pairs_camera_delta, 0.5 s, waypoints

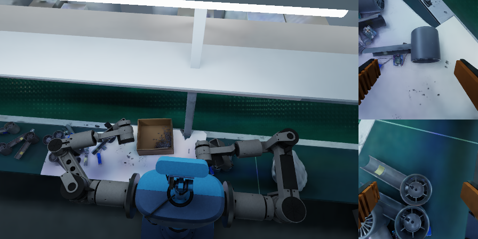R 261 204 1110, 57 34 75, 19 83 -52, 68. L -395 78 1207, -50 21 84, 63 -58 52, 68. Camera 1203, 1 -54 -84

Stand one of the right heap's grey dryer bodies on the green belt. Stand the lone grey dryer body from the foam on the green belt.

R: position x=-19 y=+27 z=+49 rotation rx=-0.6 ry=-0.1 rz=+0.3 | L: position x=+6 y=+18 z=+52 rotation rx=+1.0 ry=-0.7 rz=-2.0
